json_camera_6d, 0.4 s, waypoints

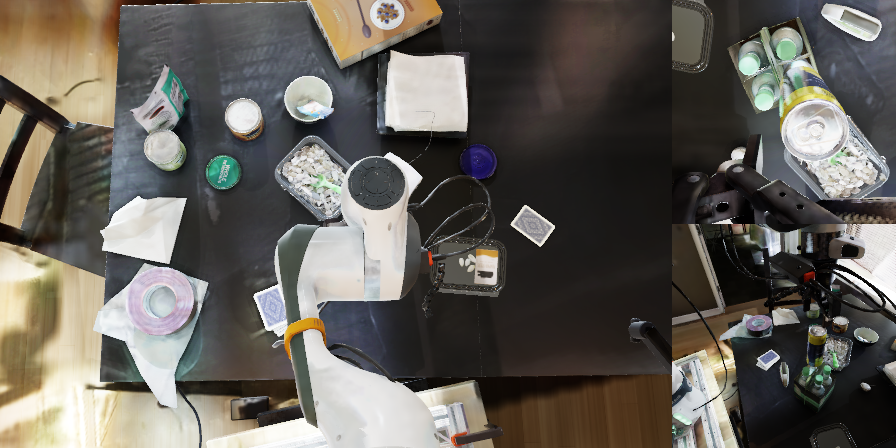R 56 13 1018, 2 18 98, -99 14 0, 88. Camera 1352, 0 -18 -98
{"arm": {"position": [0.056, 0.013, 1.018], "rotation": [0.141, 0.974, -0.180, -0.990, 0.143, -0.003], "gripper": 0.088}}

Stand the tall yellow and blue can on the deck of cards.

{"arm": {"position": [0.059, 0.015, 1.088], "rotation": [0.116, 0.974, -0.193, -0.993, 0.114, -0.021], "gripper": 0.088}}
